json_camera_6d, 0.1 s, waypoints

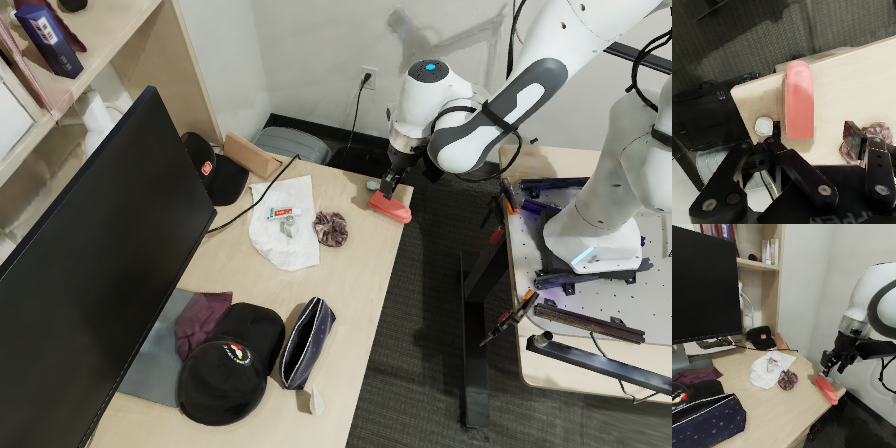R 142 -90 1068, -7 53 85, -56 69 -47, 67. Camera 978, 0 -52 -85
{"arm": {"position": [0.142, -0.090, 1.068], "rotation": [0.829, 0.502, -0.248, -0.556, 0.686, -0.470], "gripper": 0.067}}

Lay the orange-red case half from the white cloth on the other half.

{"arm": {"position": [0.143, -0.091, 1.067], "rotation": [0.833, 0.497, -0.244, -0.550, 0.689, -0.472], "gripper": 0.066}}
